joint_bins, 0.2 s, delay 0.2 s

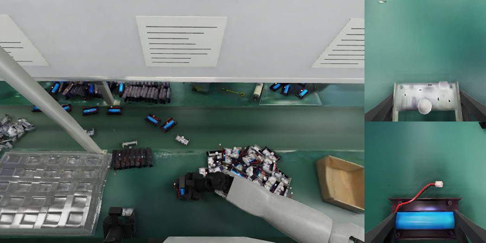R joints -9 -36 63 95 -1 -18 32, 303 46 27, 1 69 -72, 100 -1 0, 62. L joints -53 15 0 -108 15 10 -4, 199 295 22, 70 -1 -71, -1 -100 0, 70. Torso joints -240. Base. Head 0 60. Camera 163 62 878, 49 -1 -87, 0 -100 1

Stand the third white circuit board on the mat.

128 128 128 128 128 128 128 255 128 128 128 128 128 128 128 255 128 128 128 128 128 128
